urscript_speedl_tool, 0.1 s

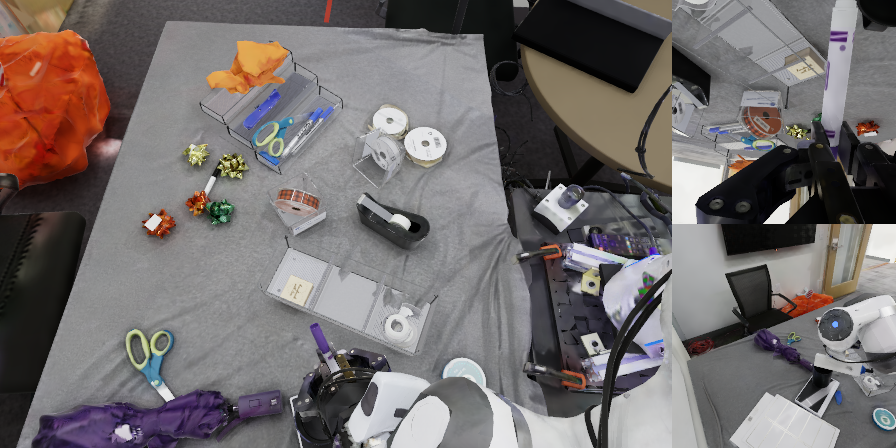R -12 640 112, -29 70 65, -89 6 -46, 14. Camera 852, 0 89 45, 100 0 0

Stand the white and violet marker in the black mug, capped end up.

speedl(in_tool([0.005, 0.044, -0.060, 0.21, -0.64, 0.25]), a=5)
rq_move(255)
